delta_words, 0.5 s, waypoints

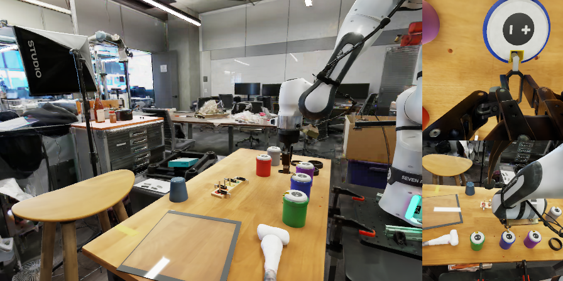R 294 310 801, 1 100 1, -43 1 -90, 19. Camera 426, 0 23 97, 100 1 0

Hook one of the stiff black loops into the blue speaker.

R left 1 down 15 near 1 tipaway 0 close 19
